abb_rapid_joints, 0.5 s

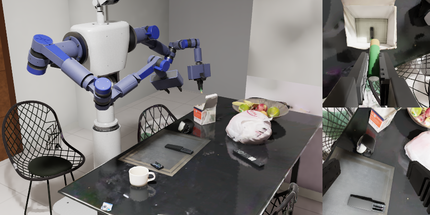R joints -27 92 22 -88 69 65 -34, 360 161 311, -1 71 -70, 92 27 27, 63. L joints 78 28 -73 -124 -63 91 -12, 309 551 218, 18 -9 -98, -43 -90 1, 9. Camera 1347 -1410 891, -53 78 -34, 83 56 0
T_ROB_R: MoveAbsJ [-27.2,91.7,22.0,-88.1,69.0,64.8,-33.6], vmax, fine, tool0;
T_ROB_R: g_MoveTo 63.4;
T_ROB_L: MoveAbsJ [77.8,28.2,-73.4,-123.9,-63.0,91.3,-12.3], vmax, fine, tool0;
T_ROB_L: g_MoveTo 9.1;

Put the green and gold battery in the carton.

T_ROB_R: g_MoveTo 64.2;
T_ROB_L: MoveAbsJ [80.8,37.0,-64.3,-113.2,-50.2,80.9,-9.0], vmax, fine, tool0;
T_ROB_L: g_MoveTo 0.0;
